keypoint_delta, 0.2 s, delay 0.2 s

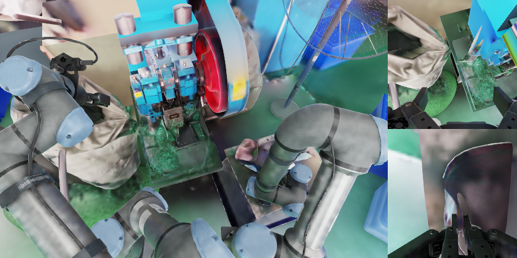R 414 1164 347, 0 100 1, -33 -1 94, 10. L -326 590 473, 3 88 48, 100 -3 -1, 88. Camera 1053, 0 84 54, 100 0 0

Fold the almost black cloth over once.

R500501500498500504502500495
